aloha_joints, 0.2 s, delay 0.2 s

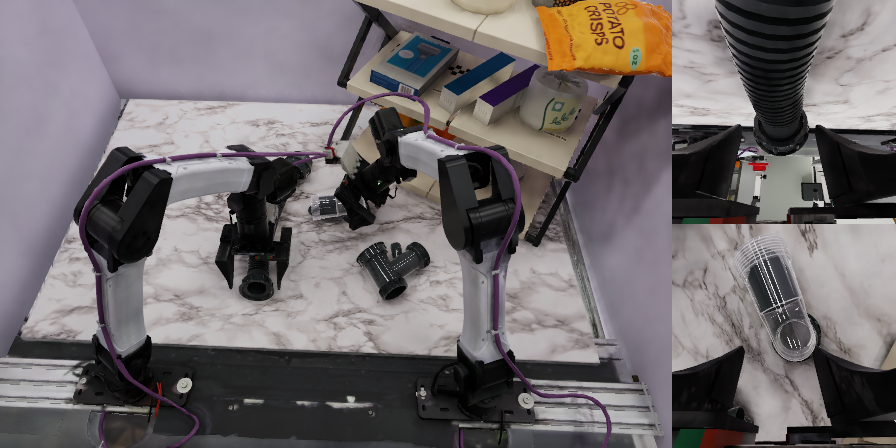R joints 20 118 87 -39 -30 -48, 392 -90 42, 10 57 -81, 96 -27 -8, 85. L joints -35 112 77 -68 8 -37, 202 109 45, -25 1 -97, 4 -100 -2, 86. Camera -261 -67 871, 59 2 -81, 4 -100 0
[-0.618, 1.949, 1.352, -1.179, 0.145, -0.650, 1.00, 0.347, 2.058, 1.513, -0.674, -0.521, -0.832, 0.99]

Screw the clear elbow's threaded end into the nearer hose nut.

[-0.620, 1.947, 1.350, -1.177, 0.144, -0.652, 1.00, 0.348, 2.059, 1.511, -0.672, -0.524, -0.835, 1.00]
